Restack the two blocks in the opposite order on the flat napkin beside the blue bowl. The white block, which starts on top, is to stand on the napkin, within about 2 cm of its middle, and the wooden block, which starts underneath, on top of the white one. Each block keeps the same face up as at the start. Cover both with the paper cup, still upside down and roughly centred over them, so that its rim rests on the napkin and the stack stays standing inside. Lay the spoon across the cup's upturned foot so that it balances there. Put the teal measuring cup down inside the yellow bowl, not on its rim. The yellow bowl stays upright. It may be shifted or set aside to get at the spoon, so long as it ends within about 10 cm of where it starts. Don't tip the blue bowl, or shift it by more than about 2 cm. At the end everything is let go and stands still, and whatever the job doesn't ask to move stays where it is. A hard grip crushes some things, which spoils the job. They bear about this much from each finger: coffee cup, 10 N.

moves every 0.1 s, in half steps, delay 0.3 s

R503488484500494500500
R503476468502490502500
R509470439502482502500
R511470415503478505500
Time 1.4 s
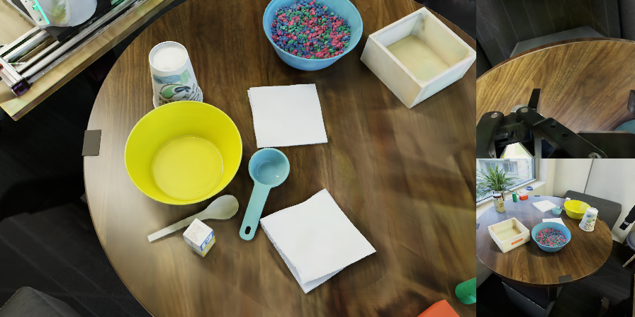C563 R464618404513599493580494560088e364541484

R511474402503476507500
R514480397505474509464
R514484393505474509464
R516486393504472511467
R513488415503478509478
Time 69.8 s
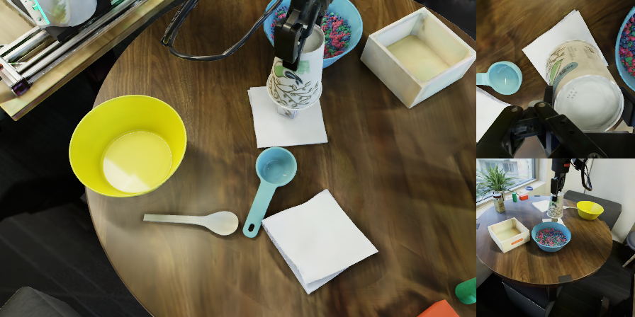C563 R523614348501600500550499586065e431546426

R494500499
R496500499
hold
hold
hold
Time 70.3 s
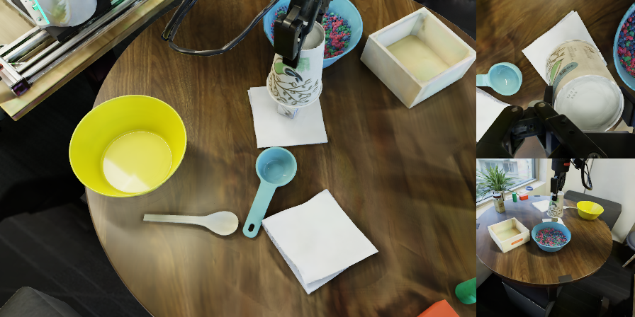C563 R523614349501600500551500586065e431546426

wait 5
R502520498
R503538496
R505562495
R507578495
R507584495
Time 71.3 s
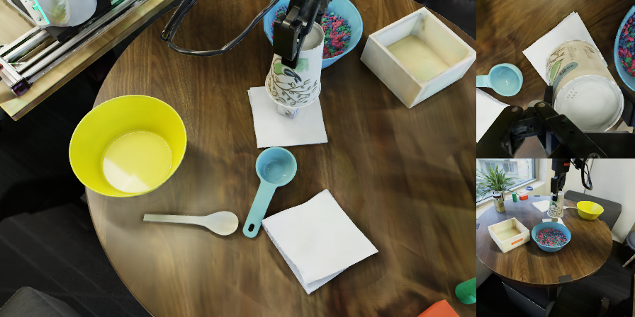C563 R523614349500600500551500586065e431546426

R505582497
R500568498
R498552500
R498534500
R498520502
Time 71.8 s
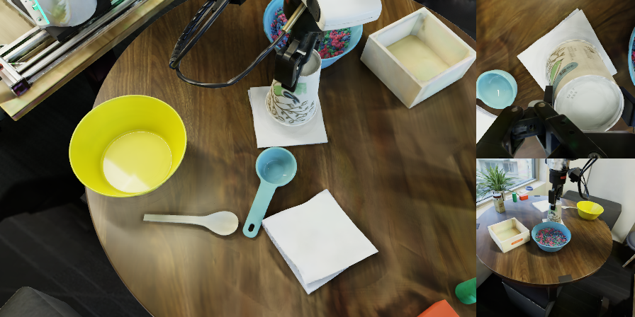C563 R524628348499600501551500586065e433549424

R498512500
R498514502
R498514502497500495523
R498516502497500495523
R498514502496500497520
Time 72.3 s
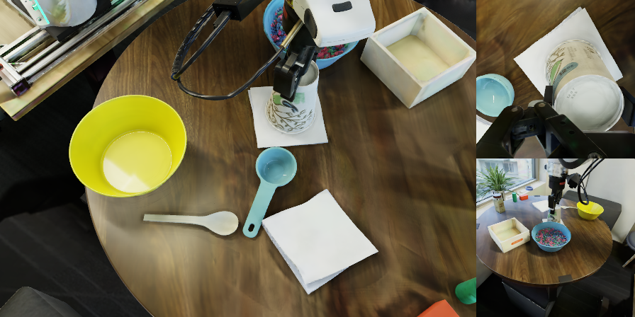C563 R524632348499600501551500586065e434549423

R498510502498500498510
R498486500
R498462500
R490422498497502495500
R482384499
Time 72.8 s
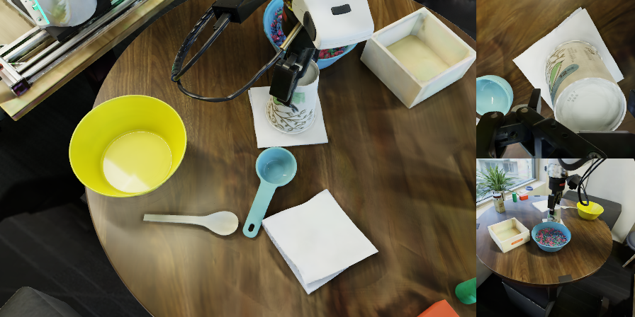C563 R524633348499600501551500586088e433549423

R462382497500520500500
R446396495500536500500
R429432490502546500500
R417464488502550500500
R409492488502554500464
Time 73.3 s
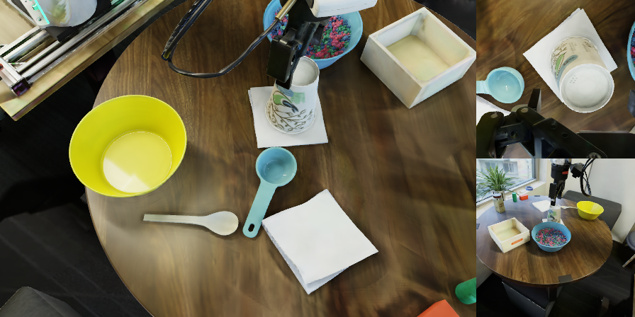C563 R522619347501600499556500583088e431547425

R404510494504554501464
R405520498504556499467
R407524496503556496478
R411526497501556496488
R413528497499556494500
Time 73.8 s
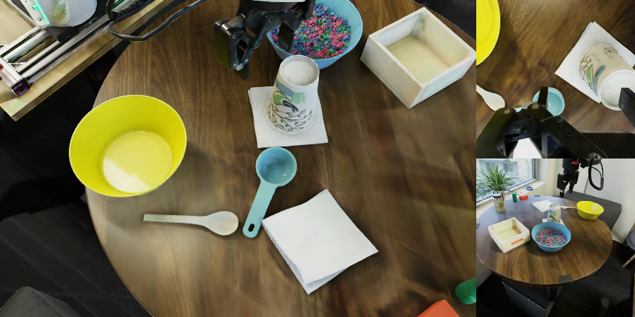C563 R508613341499600499579502561069e424542427

R413526497499554494500
R413526499499554494500
R413526499499556494500
R413526497499556494500
R413526497499556494500
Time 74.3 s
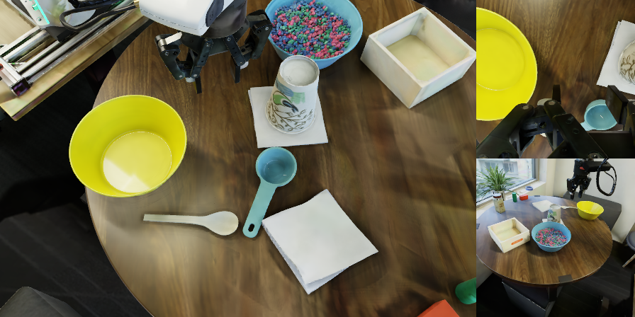C563 R492618337497600500595503530051e418539430

R414528495499556494500
R439520502499540494500
R447520503499536494500
R453518504499534494500
R455518502499532494500
